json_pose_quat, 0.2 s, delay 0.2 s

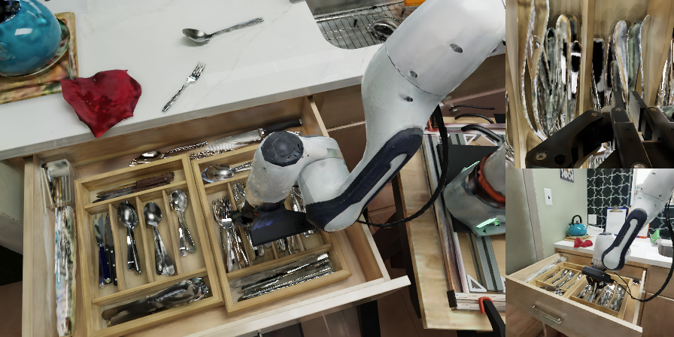R 555 86 -152, 13 6 -99, 92 37 15, 14. Camera 546 377 708, 2 -46 -89, -100 -5 0
{"arm": {"position": [0.555, 0.086, -0.152], "rotation": [0.038, 0.557, 0.827, 0.063], "gripper": 0.014}}

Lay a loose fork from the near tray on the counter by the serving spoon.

{"arm": {"position": [0.559, 0.084, -0.162], "rotation": [0.042, 0.556, 0.828, 0.060]}}
